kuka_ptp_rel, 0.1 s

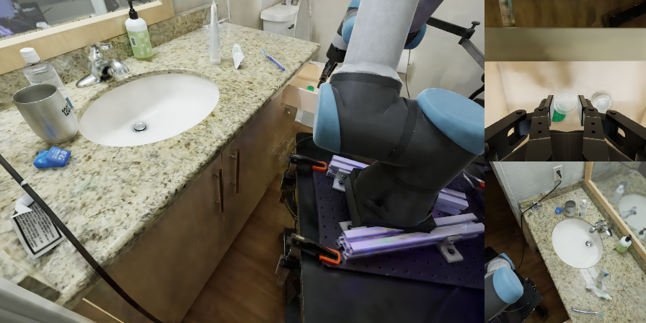R joints -280 -54 108 -145 -80 103, 72 -608 -92, 17 -6 -98, 39 92 1, 29. Camera 297 349 372, 7 -69 -72, -99 -13 4

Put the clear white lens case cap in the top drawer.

GRIP(14.7)
